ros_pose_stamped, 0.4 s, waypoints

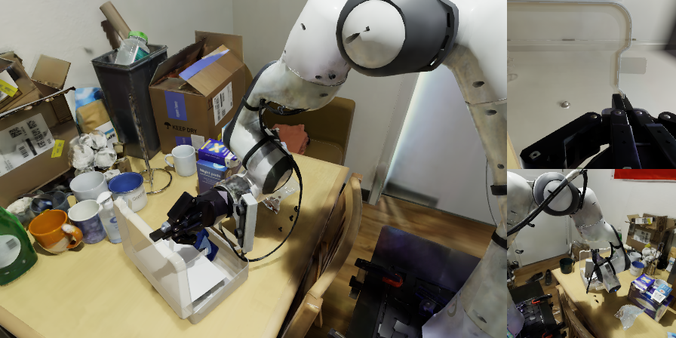R 566 157 213, 26 96 12, -3 -12 99, 3. Camera 214 420 673, 39 -70 -60, -88 -48 0
pose: {position: {x: 0.5657, y: 0.1573, z: 0.2130}, orientation: {x: 0.088, y: 0.658, z: 0.742, w: 0.099}}
gripper: {position: 0.0029}

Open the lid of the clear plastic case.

pose: {position: {x: 0.5639, y: 0.1619, z: 0.2132}, orientation: {x: 0.093, y: 0.666, z: 0.733, w: 0.101}}
gripper: {position: 0.0268}
